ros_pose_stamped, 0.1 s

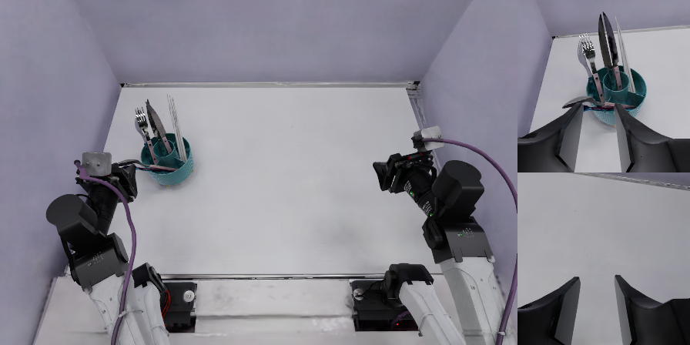R 265 -264 244, 93 26 -26, 27 -96 -1, 36. L 249 350 258, 100 -5 -5, -5 -100 -3, 36. Camera -110 43 857, 50 -1 -87, -1 -100 0
right_pose: {position: {x: 0.2649, y: -0.2643, z: 0.2436}, orientation: {x: -0.788, y: -0.107, z: -0.600, w: 0.085}}
right_gripper: {position: 0.0361}
left_pose: {position: {x: 0.2486, y: 0.3503, z: 0.2578}, orientation: {x: 0.726, y: -0.029, z: 0.687, w: 0.005}}
left_gripper: {position: 0.0360}

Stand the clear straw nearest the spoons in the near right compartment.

right_pose: {position: {x: 0.2650, y: -0.2642, z: 0.2436}, orientation: {x: -0.788, y: -0.108, z: -0.600, w: 0.085}}
right_gripper: {position: 0.0360}
left_pose: {position: {x: 0.2393, y: 0.3468, z: 0.2665}, orientation: {x: 0.721, y: -0.031, z: 0.691, w: 0.030}}
left_gripper: {position: 0.0358}
